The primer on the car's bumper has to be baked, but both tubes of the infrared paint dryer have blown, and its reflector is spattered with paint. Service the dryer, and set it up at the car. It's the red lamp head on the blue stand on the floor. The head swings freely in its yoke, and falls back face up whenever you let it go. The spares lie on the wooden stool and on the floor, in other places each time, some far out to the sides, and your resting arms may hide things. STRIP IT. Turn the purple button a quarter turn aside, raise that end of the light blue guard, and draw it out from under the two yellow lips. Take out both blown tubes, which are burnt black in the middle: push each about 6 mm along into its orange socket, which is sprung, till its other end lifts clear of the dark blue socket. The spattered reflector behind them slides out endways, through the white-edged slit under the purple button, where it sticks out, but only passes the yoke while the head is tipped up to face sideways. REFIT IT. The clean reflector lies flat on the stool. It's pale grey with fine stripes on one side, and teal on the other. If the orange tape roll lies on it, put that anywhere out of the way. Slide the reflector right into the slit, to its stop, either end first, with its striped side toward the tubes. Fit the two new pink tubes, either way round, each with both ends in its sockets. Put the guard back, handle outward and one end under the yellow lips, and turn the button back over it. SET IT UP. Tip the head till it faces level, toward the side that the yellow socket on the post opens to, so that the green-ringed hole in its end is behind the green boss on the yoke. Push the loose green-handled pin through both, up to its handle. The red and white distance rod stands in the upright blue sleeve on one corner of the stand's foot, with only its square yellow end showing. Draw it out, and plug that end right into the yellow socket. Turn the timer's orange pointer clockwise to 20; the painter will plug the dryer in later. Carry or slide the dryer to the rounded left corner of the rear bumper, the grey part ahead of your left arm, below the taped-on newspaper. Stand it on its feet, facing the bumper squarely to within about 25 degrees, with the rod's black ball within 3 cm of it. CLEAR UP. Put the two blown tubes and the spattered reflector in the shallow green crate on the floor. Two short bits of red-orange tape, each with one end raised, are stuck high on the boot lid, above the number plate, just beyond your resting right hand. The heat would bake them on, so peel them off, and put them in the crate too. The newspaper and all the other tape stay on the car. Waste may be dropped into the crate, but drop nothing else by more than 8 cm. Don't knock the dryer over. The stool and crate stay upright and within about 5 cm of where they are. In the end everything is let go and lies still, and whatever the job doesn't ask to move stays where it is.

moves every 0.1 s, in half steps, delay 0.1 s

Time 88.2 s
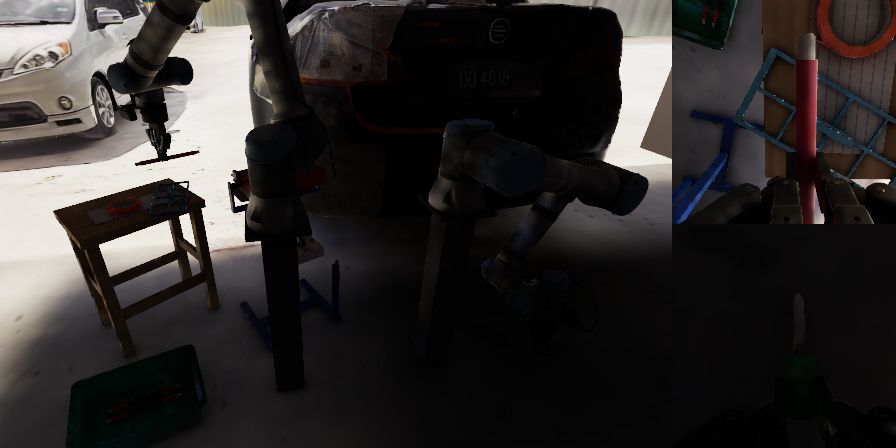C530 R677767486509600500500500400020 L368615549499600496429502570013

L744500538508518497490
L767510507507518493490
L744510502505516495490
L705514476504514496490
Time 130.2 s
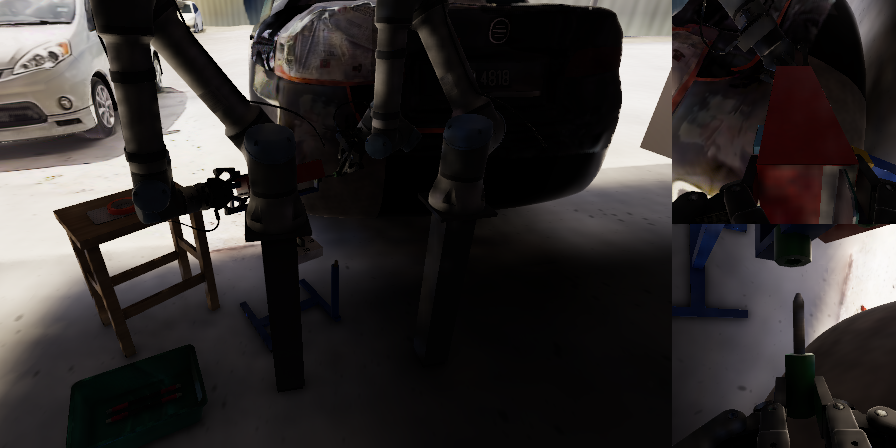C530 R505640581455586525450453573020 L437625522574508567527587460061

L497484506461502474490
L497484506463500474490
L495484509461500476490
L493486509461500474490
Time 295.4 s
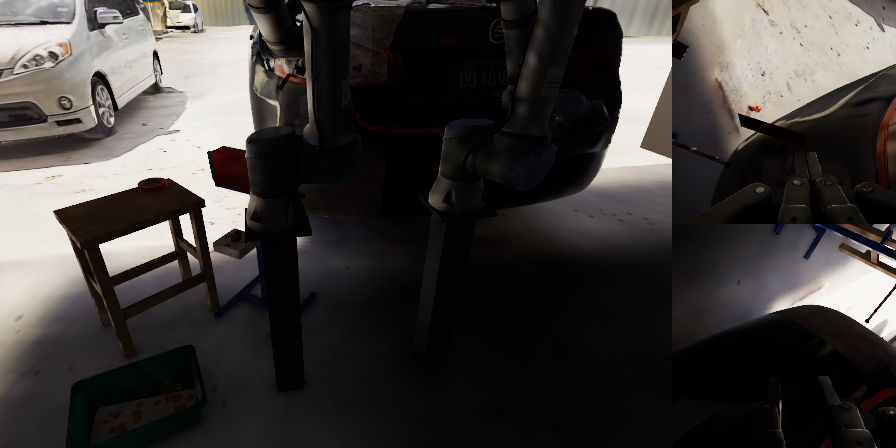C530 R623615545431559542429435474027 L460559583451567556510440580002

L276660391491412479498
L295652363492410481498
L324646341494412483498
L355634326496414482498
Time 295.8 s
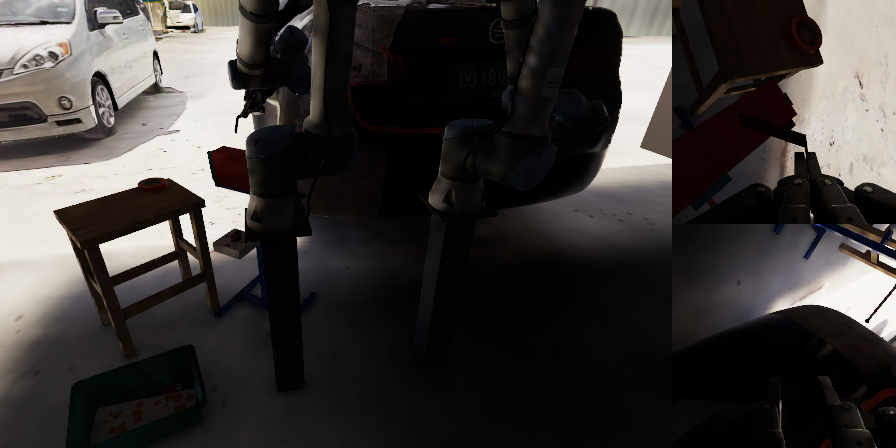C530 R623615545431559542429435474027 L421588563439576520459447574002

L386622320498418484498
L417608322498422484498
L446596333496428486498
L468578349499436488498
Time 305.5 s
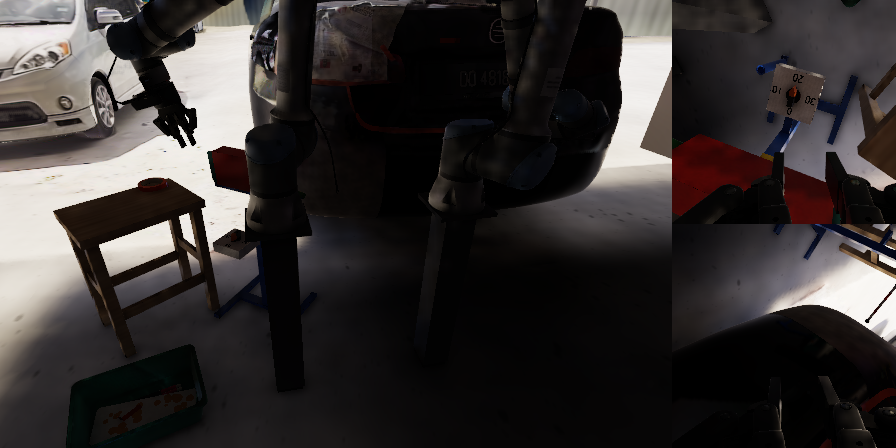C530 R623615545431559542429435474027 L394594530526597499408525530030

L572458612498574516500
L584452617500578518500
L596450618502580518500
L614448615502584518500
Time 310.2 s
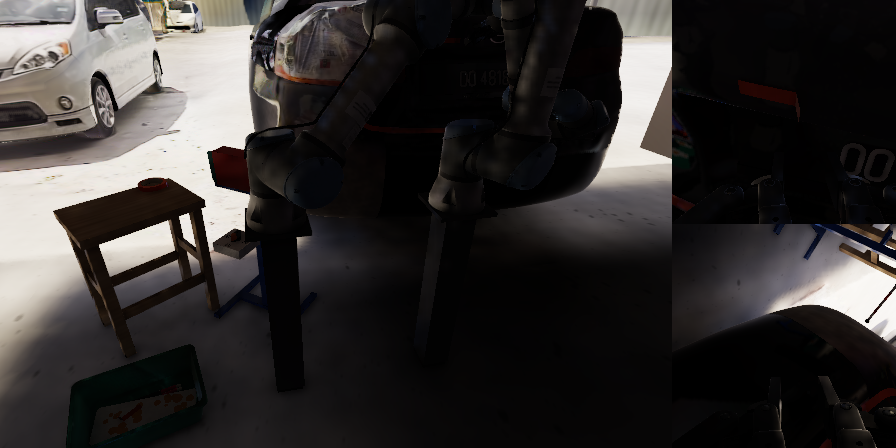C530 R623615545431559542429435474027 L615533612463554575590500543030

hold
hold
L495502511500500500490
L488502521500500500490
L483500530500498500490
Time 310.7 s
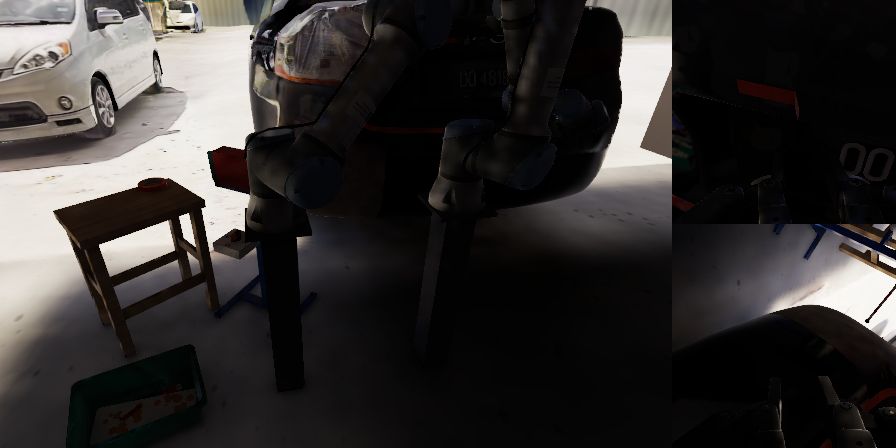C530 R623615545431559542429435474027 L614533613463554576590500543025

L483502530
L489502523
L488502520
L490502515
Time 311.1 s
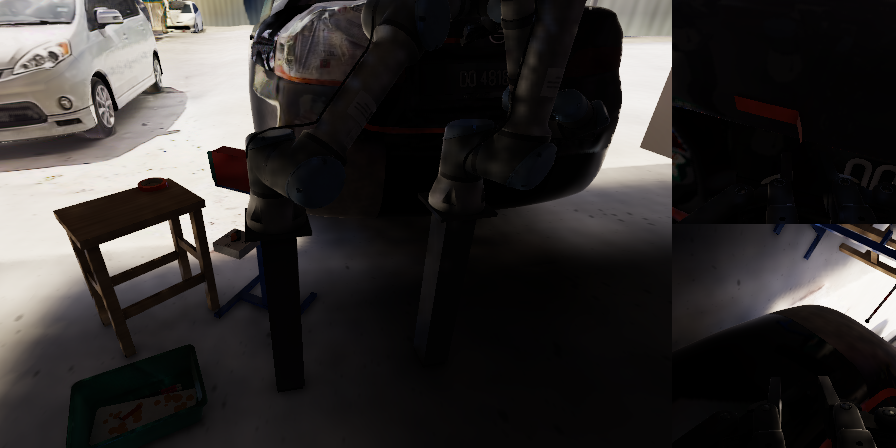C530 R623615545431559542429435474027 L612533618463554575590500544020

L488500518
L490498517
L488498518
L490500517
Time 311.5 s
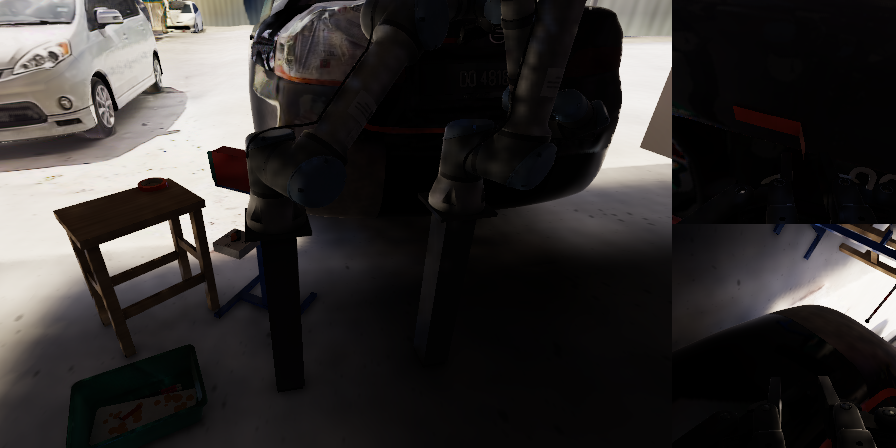C530 R623615545431559542429435474027 L610533621463554575590500544020

L491500513500500500480
L497498506500500500480
L498500502500500500480
L500500500500500500495
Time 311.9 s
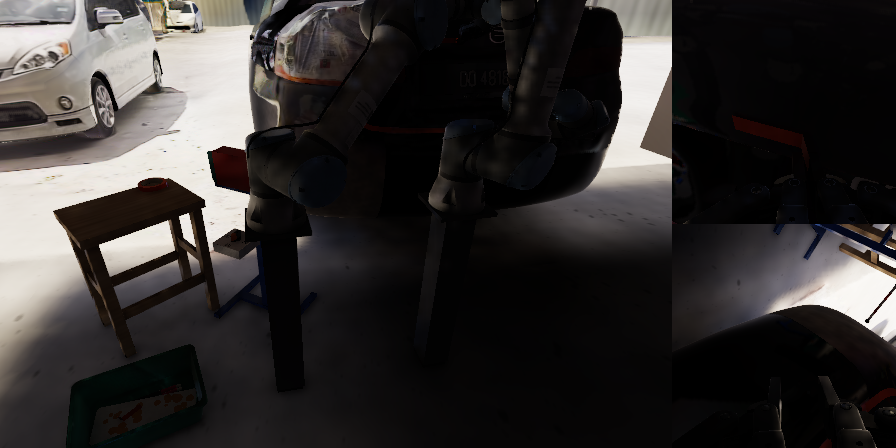C530 R623615545431559542429435474027 L609533622463555575590500544004

hold
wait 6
L493500495
L488500487
L484498482
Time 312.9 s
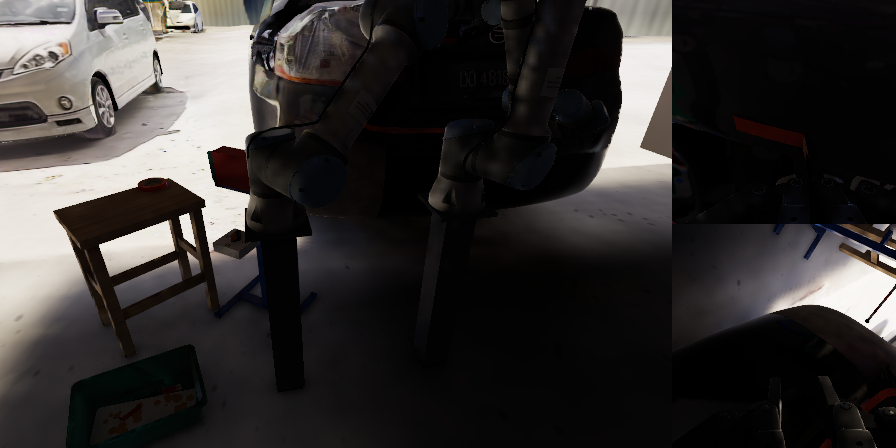C530 R623615545431559542429435474027 L608534622463555575590501544003

L484494482
L486494482
L486494482
L484492480
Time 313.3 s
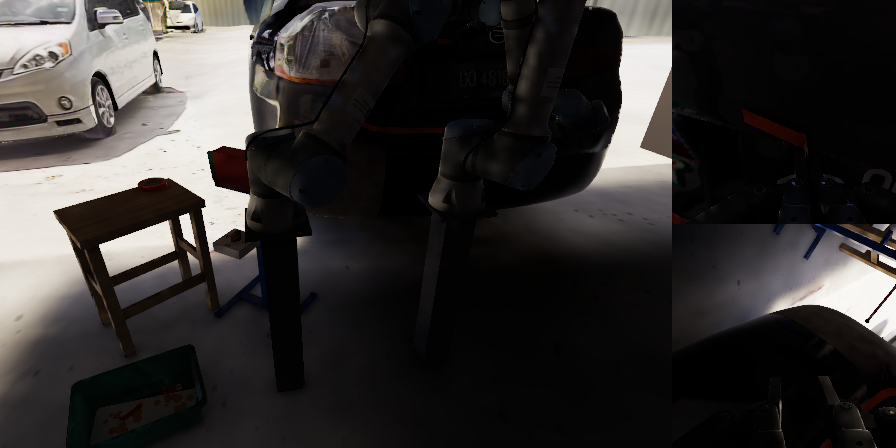C530 R623615545431559542429435474027 L606534619463555575590501544002

L482492480
L482490480
L484492482
L488492487
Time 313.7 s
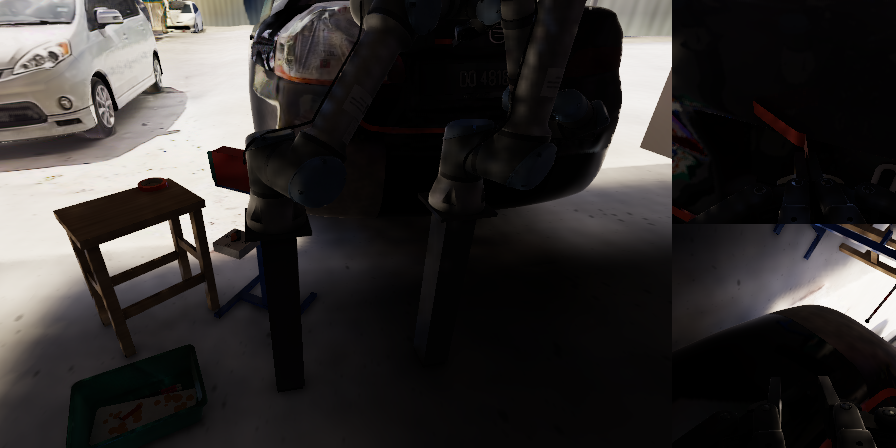C530 R623615545431559542429435474027 L603533615463555575590501544002

L489492489
L489492489
L486492487
L490484483
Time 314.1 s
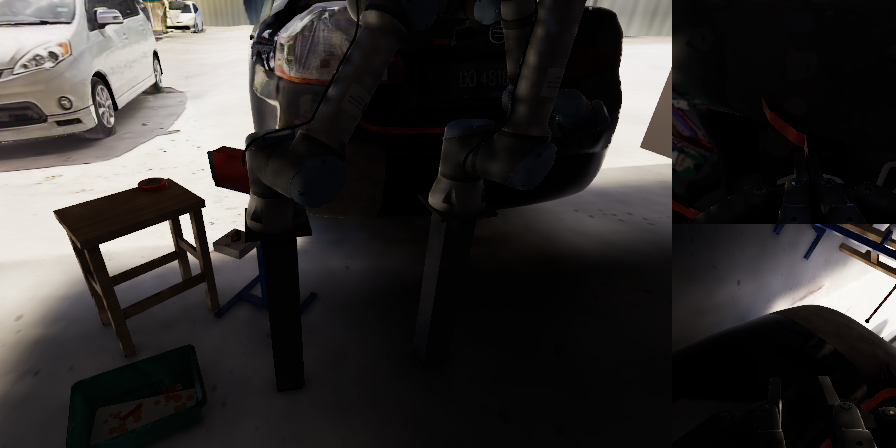C530 R623615545431559542429435474027 L601533613463555575590501544002

L492474481
L493468477
L491468477
L494478483
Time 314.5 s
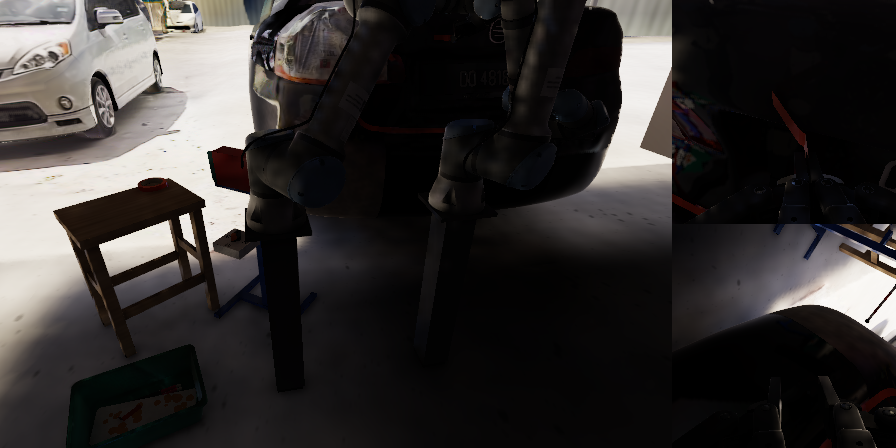C530 R623615545431559542429435474027 L600529610463555575590501544002

L497486490
L498494498
L498496498
L498494500
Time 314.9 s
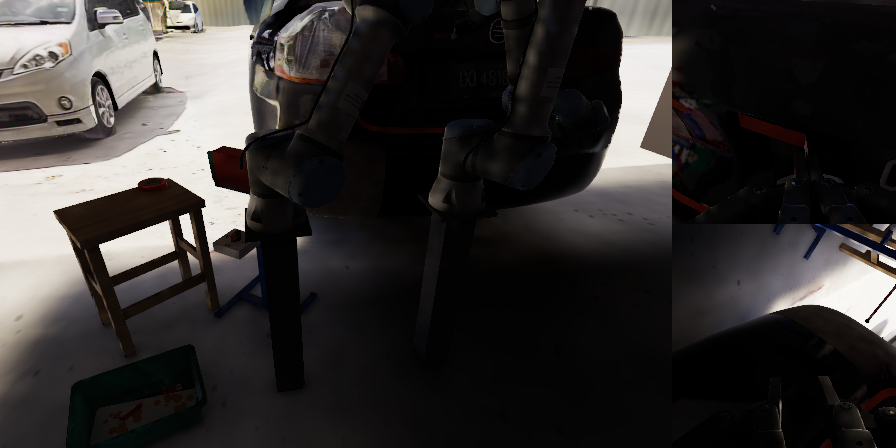C530 R623615545431559542429435474027 L599528609463555575590501544002

L498494500
L498496500
L498498500
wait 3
L496498496
L480492486498500498498
L454486469493500495498
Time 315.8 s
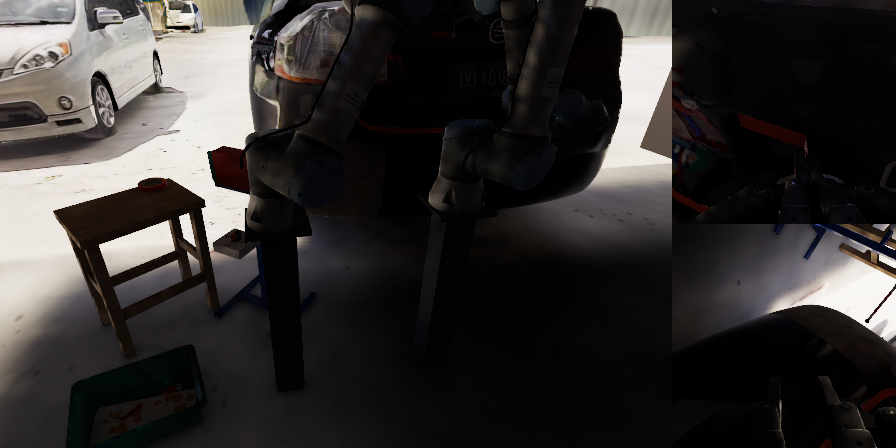C530 R623615545431559542429435474027 L599527609463555575590500544002

L428482452489498493498
L406482435485498492498
L388486417483498492498
L371496398483498490498
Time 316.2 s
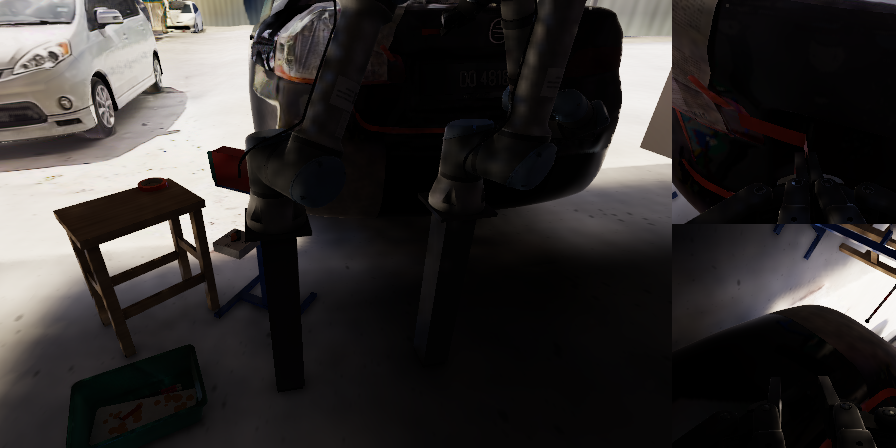C530 R623615545431559542429435474027 L585524600464561571589500545002

L361506381480498488498
L356522368480496486498
L352536358478496486498
L356552352479494488498
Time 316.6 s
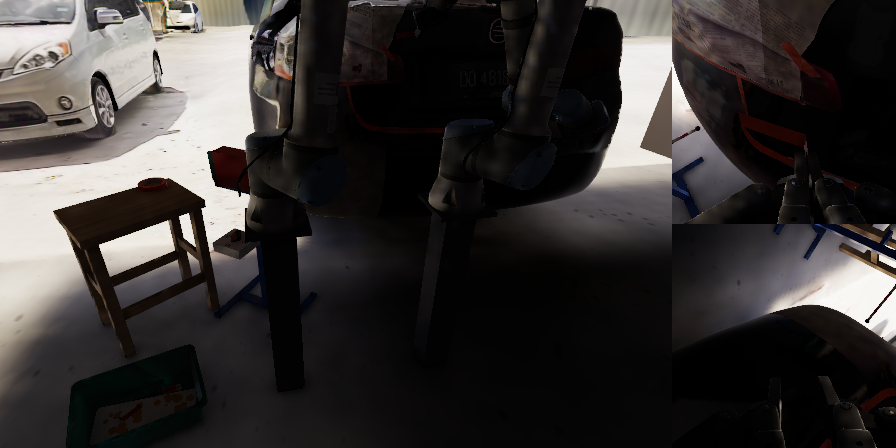C530 R623615545431559542429435474027 L560526578468571562589499546002

L364564351479496488498
L376576355480496488498
L389582364482496488498
L410580382484496488498
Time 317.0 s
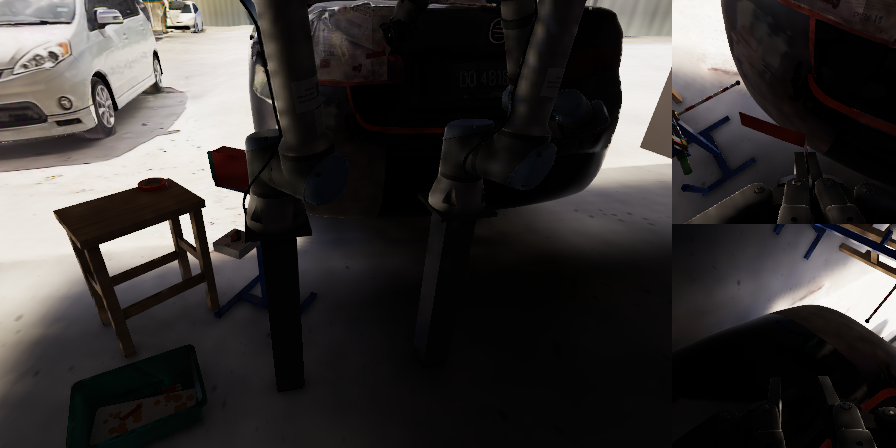C530 R623615545431559542429435474027 L536537552472581552587499549002

L428572402487496491498
L449558425491496493498
L468538453494498497498
L487518477
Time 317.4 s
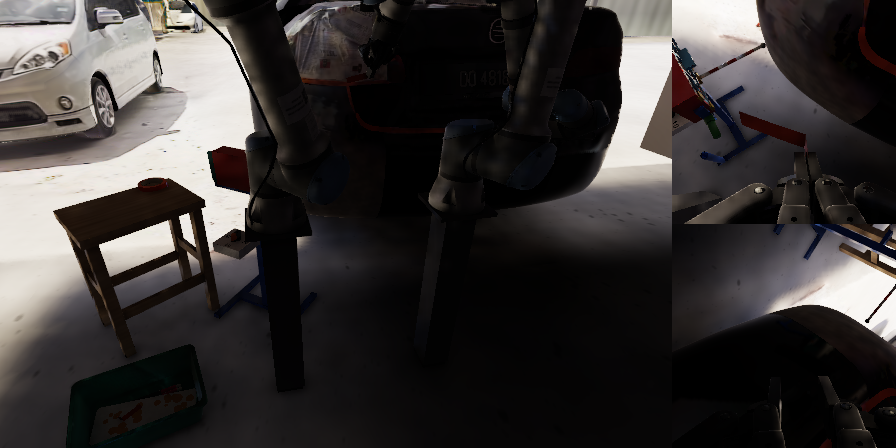C530 R623615545431559542429435474027 L524549535475586545586498551002

L497506494
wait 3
L496504504500498500498
L488512516500492500498
L470522534498484502498
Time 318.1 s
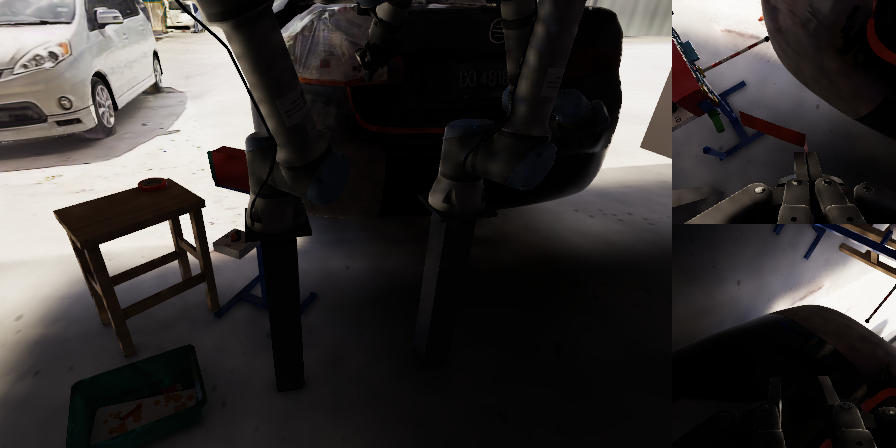C530 R623615545431559542429435474027 L522551534475586544585498552002

L450534550498476504498
L427542565497468506498
L408552571497460506498
L386560578495454507498
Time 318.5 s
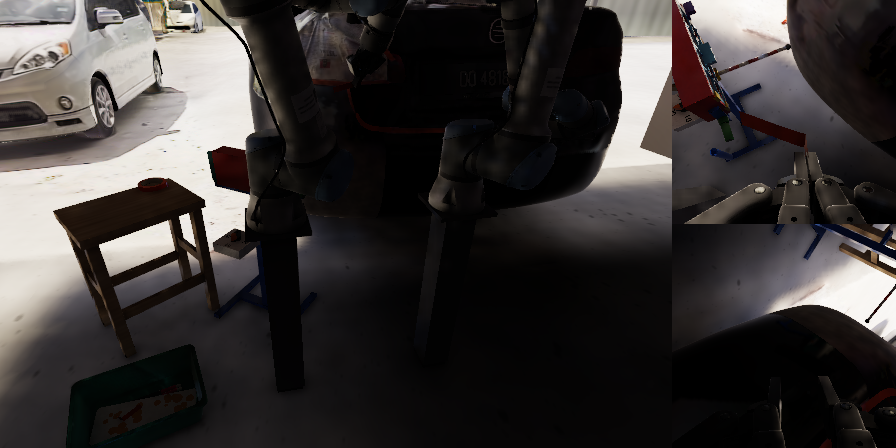C530 R623615545431559542429435474027 L510558544465586537574501567002

L366570574493448507498
L345576569493444509498
L325580555491440509498
L309584538491438509498
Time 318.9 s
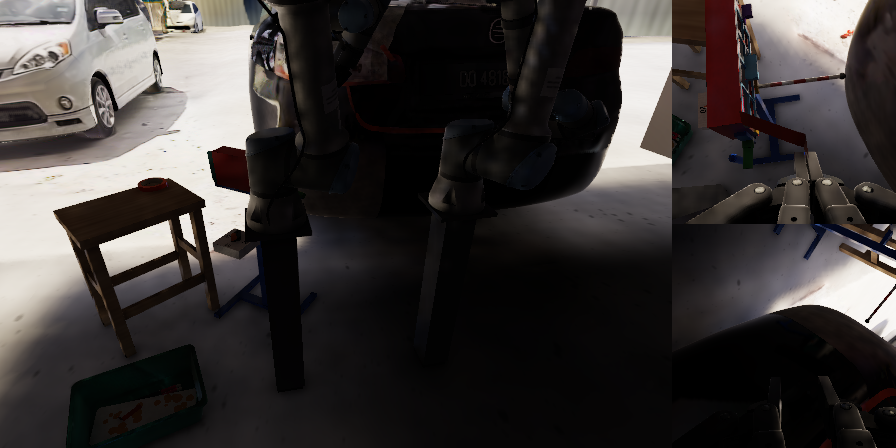C530 R623615545431559542429435474027 L488569556453586522551507585002

L301586517489434507498
L294588494489432507498
L293588470489432505498
L298588445487432506498
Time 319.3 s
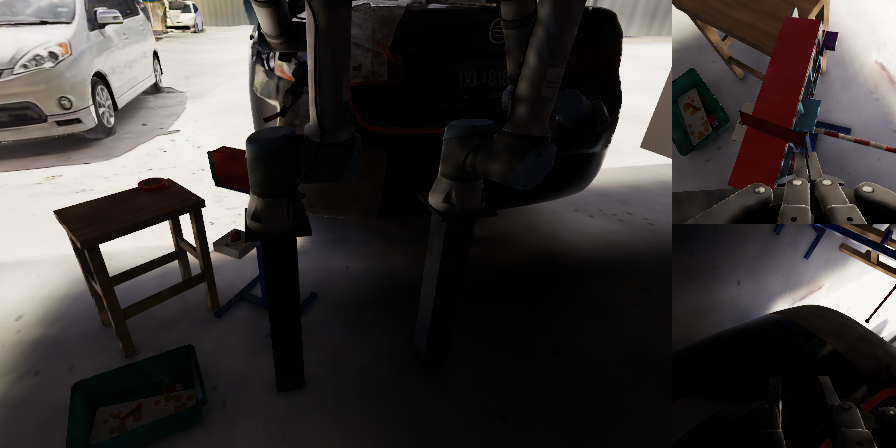C530 R623615545431559542429435474027 L447586557445583491507515599002

L308586422486432504498
L323582402486434504498
L342578386488436501498
L363574375488438501498
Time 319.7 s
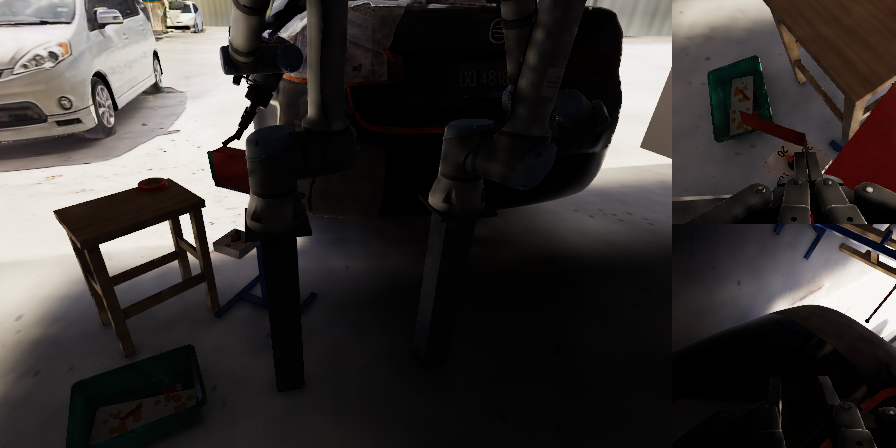C530 R623615545431559542429435474027 L415601541453580463467523592002

L384568371488442499498
L406562370488448499498
L425556376490452499498
L444548384492458499498
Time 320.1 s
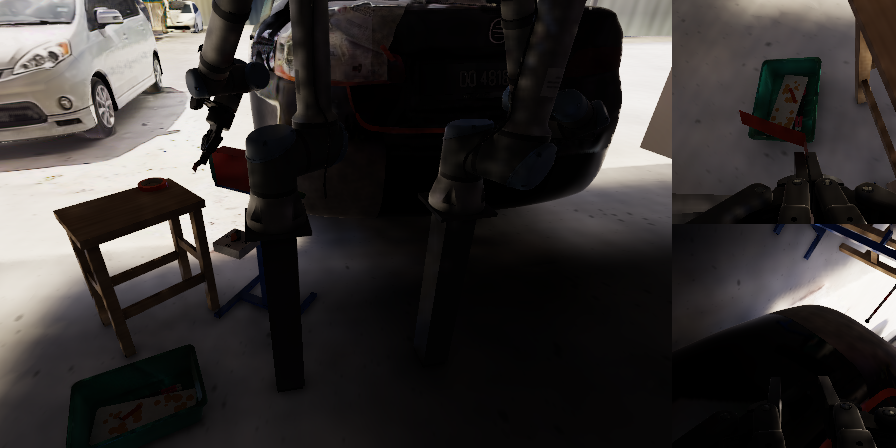C530 R623615545431559542429435474027 L398611521467578446441528576002

L460540400492464499498
L474530416494472499498
L483524440494478499498
L491514461498486498498
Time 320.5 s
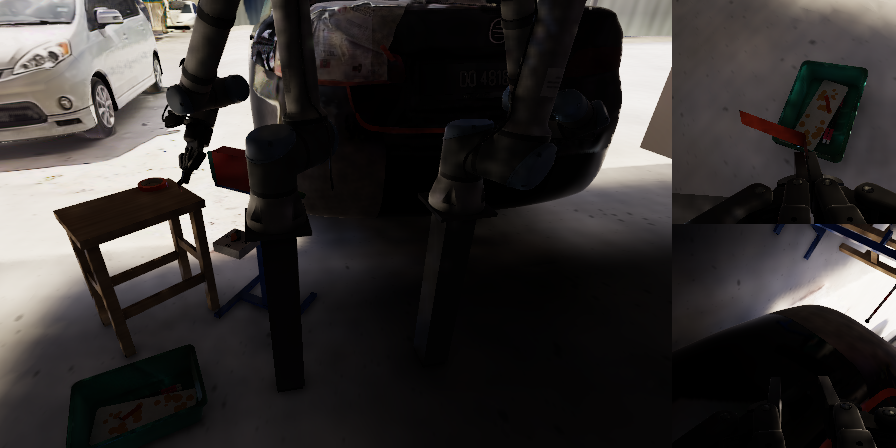C530 R623615545431559542429435474027 L390618502482575436425532559002

L496508484498494500498
L498500496
hold
hold
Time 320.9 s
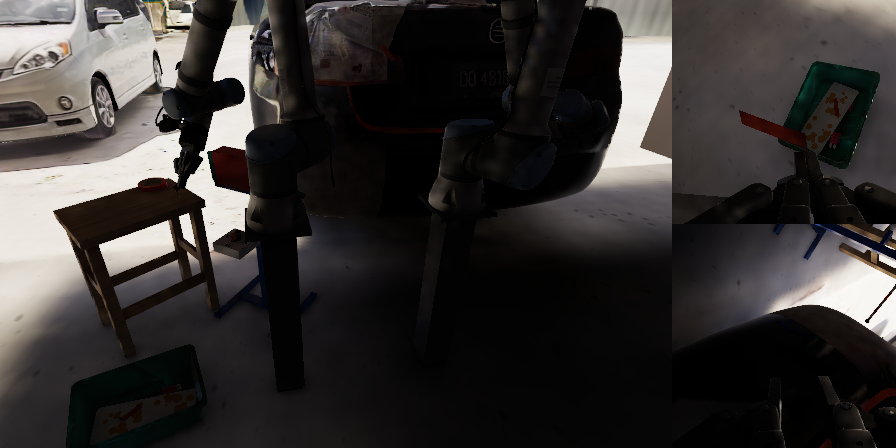C530 R623615545431559542429435474027 L390619501483575435424532556002

hold
L496506498502496500498
L479524496506486503498
L455550491513468507498
L430580484520450512498
L410608470524436517498
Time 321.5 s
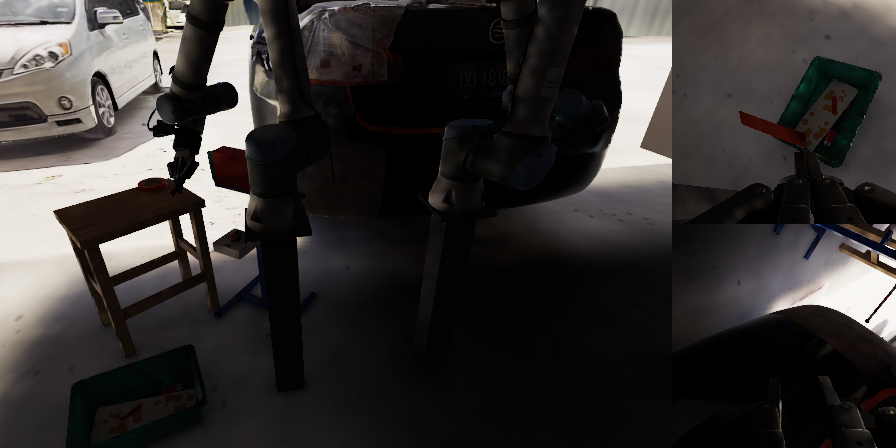C530 R623615545431559542429435474027 L385625500489577438417527548002

L394636454527424521498
L385660433529412525498
L383682413529402527498
L392698390530396529498
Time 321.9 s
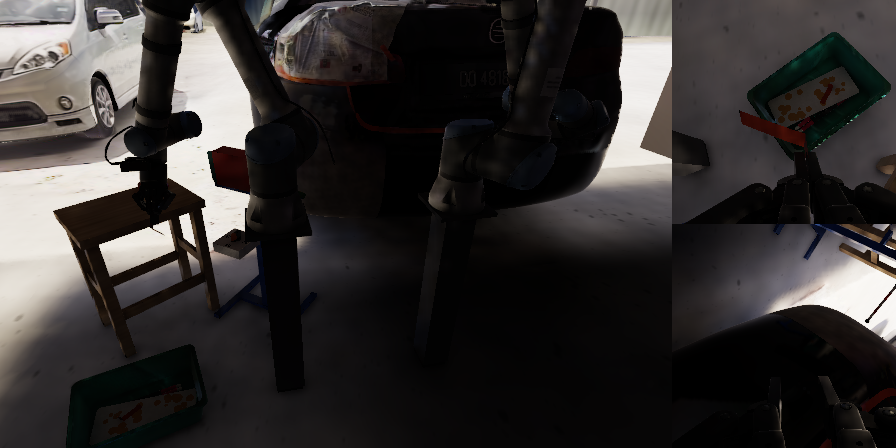C530 R623615545431559542429435474027 L366649491505587450401509506002

L404710372530394529498
L427716358528392529498
L451716353526394529498
L477708354523396527498
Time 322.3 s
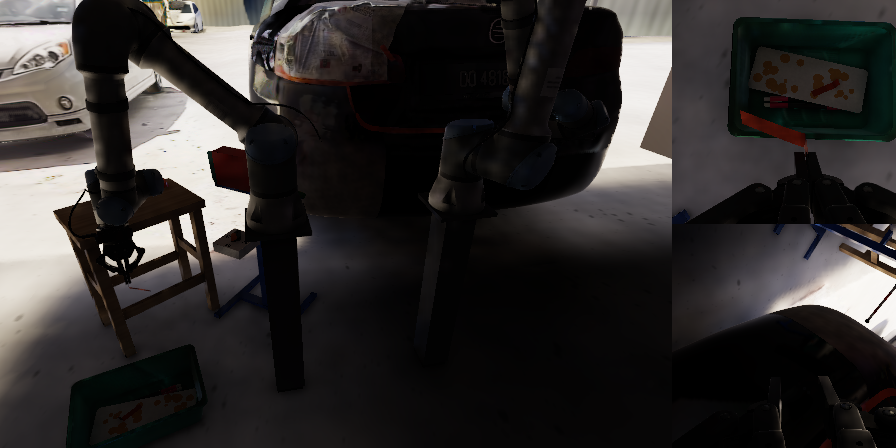C530 R623615545431559542429435474027 L349686468514596474418496443002

L498694363521402528498
L516674381519412524498
L529650402516424520498
L533622424514438516498
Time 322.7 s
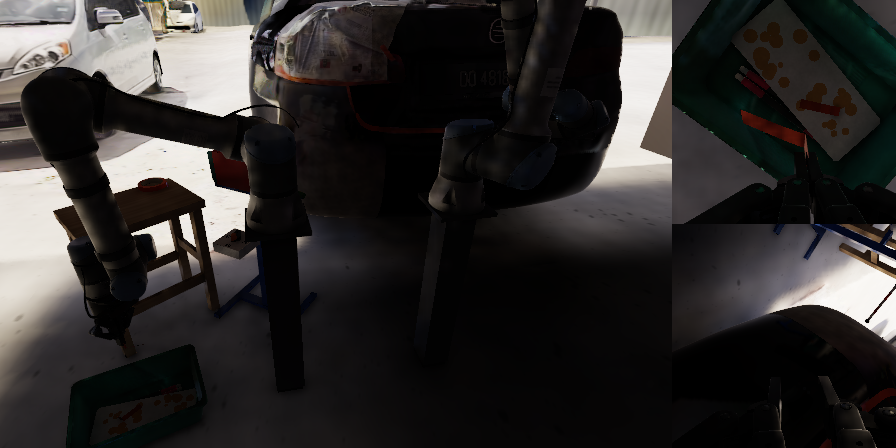C530 R623615545431559542429435474027 L349723442506600495470497405002

L530590446510452513498
L521554469505470507498
L511524489502486504498
L504506498
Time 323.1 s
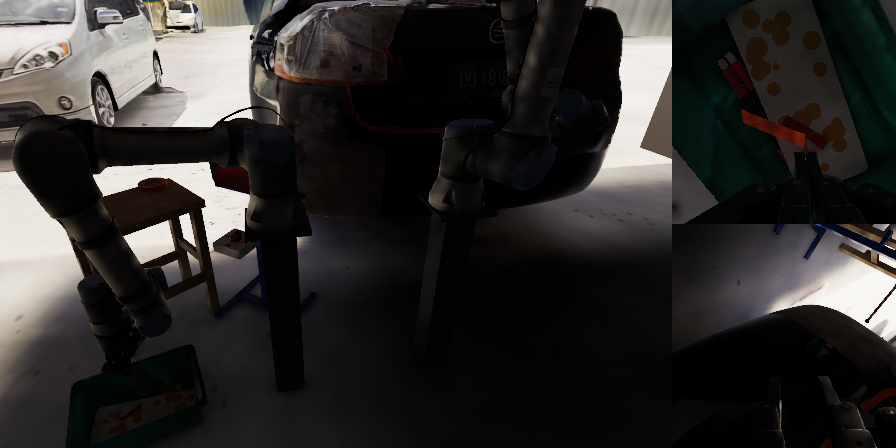C530 R623615545431559542429435474027 L353735434500600500492500400002

hold
hold
hold
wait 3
L500500502500500500540
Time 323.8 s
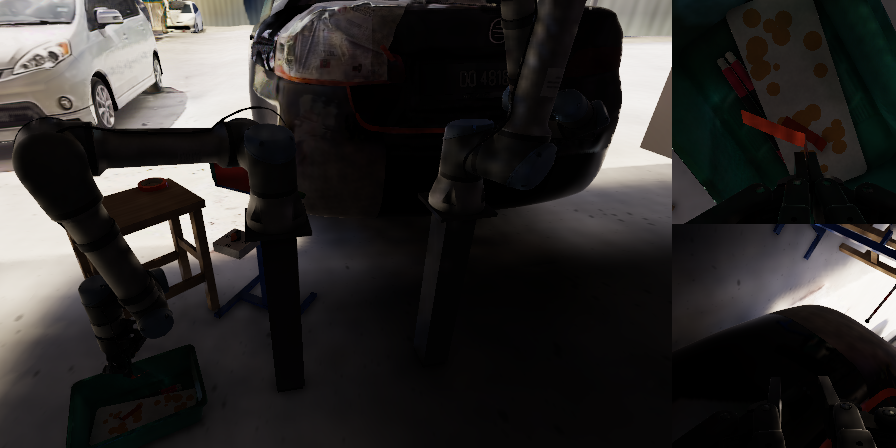C530 R623615545431559542429435474027 L353735434500600500493500400002

L500500502500500500540
L500500500500500500540
L500500500500500500536
L500500500500500500523
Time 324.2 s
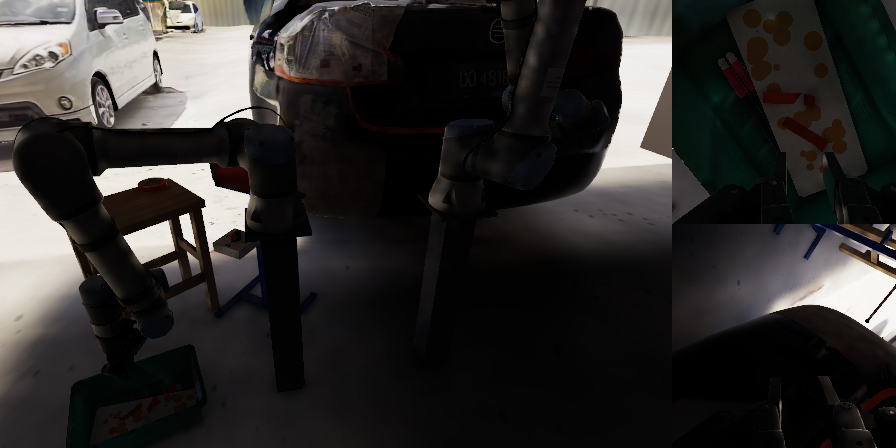C530 R623615545431559542429435474027 L353735434500600500493500400039

L500500500500500500511
hold
hold
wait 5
L500488500500500500534
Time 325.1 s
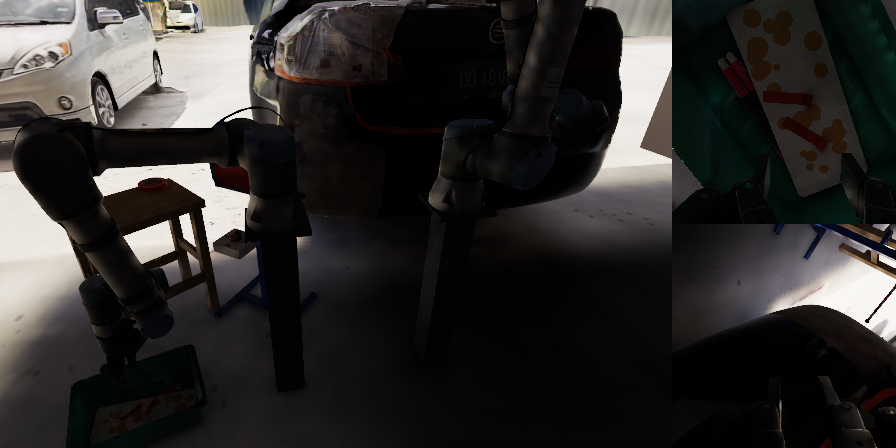C530 R623615545431559542429435474027 L353735434500600500493500400050

L500476500500500500534
L498466500500500500533
L496464498500500500521
L496464498500500500509
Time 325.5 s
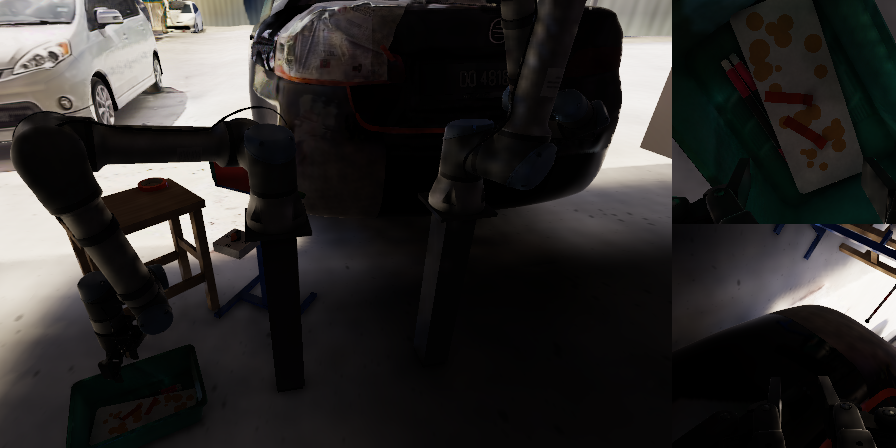C530 R623615545431559542429435474027 L354732435500600500493500400080

L498476498
L498476498
L498474498
L496462498
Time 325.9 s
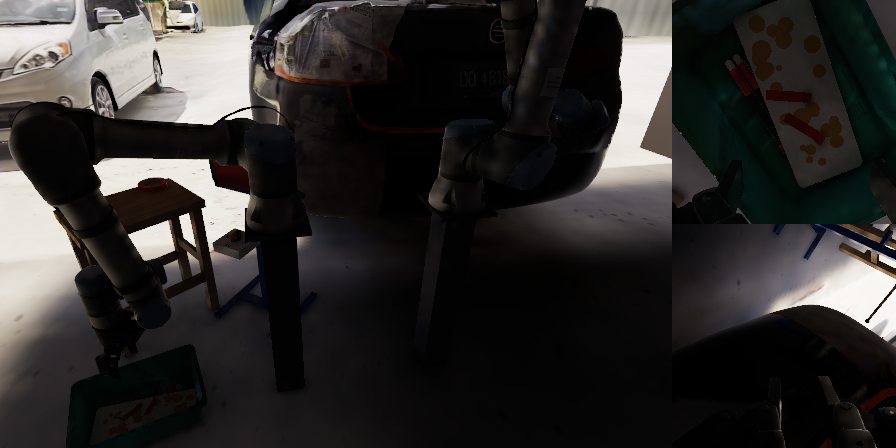C530 R623615545431559542429435474027 L354727435500600500493500400084

L496464498
L498464498
L498476498
L498486498
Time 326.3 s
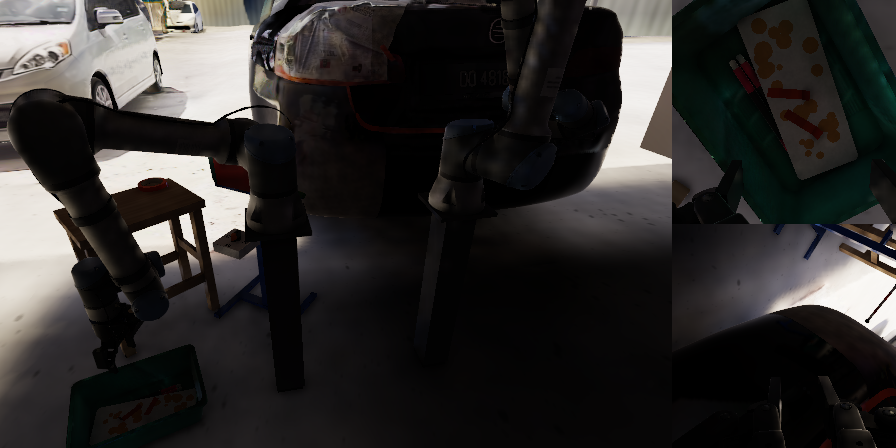C530 R623615545431559542429435474027 L354721435500600500493500400084

L498496498
L498498498
L496498496
L496498496
L498498498
hold
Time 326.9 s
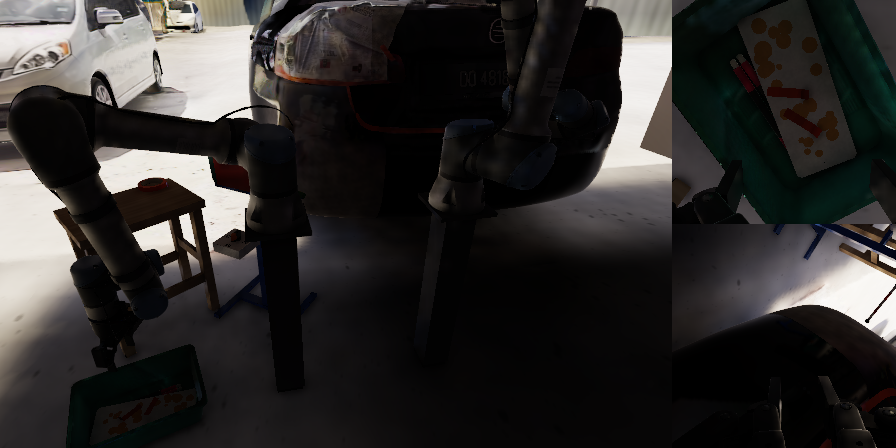C530 R623615545431559542429435474027 L353721435500600500493500400084

hold
hold
hold
hold
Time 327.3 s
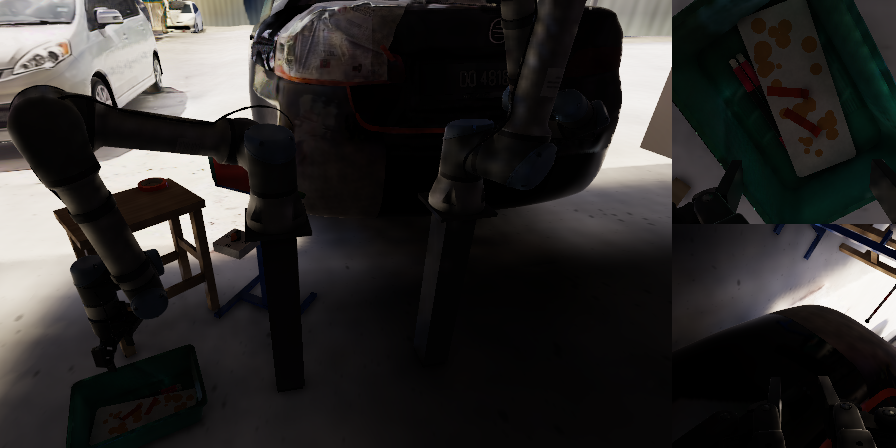C530 R623615545431559542429435474027 L353721434500600500493500400084

hold
hold
hold
hold
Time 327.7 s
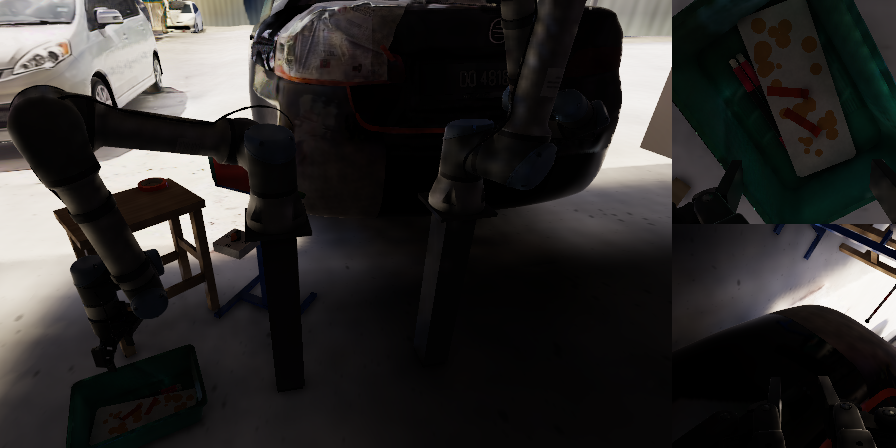C530 R623615545431559542429435474027 L353721434500600500493500400084

hold
hold
hold
hold
